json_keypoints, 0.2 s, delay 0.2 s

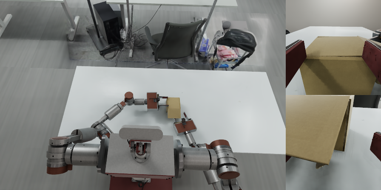R 391 -288 46, 94 28 -22, 28 -96 0, 84. L 486 -184 94, 5 -100 0, -100 -5 0, 66. Camera -129 -10 1359, 47 1 -88, 4 -100 1
{"right": {"points": [278.4, -320.6, 73.1, 375.8, -237.6, 46.3, 405.3, -337.4, 46.5]}, "left": {"points": [479.3, -63.7, 94.0, 442.8, -185.9, 93.7, 528.7, -181.3, 93.7]}}

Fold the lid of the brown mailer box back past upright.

{"right": {"points": [304.9, -316.0, 132.3, 406.3, -234.8, 117.8, 433.5, -335.2, 118.5]}, "left": {"points": [479.4, -64.0, 94.0, 443.1, -186.1, 93.6, 528.4, -181.5, 93.7]}}
